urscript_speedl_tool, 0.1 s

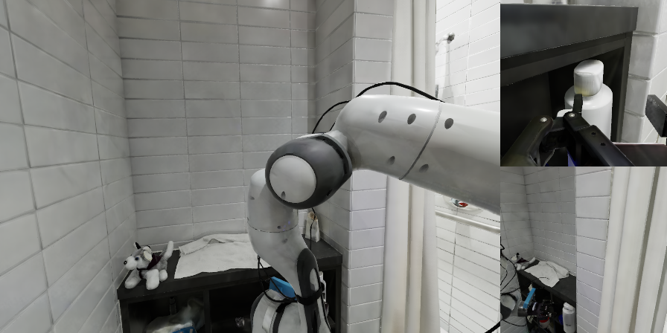R 206 515 657, 63 4 78, 78 2 -63, 64. Camera 721, 0 10 100, 100 3 0

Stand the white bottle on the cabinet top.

speedl(in_tool([-0.019, -0.004, 0.008, 0.10, 0.04, -0.04]), a=5)
rq_move(67)
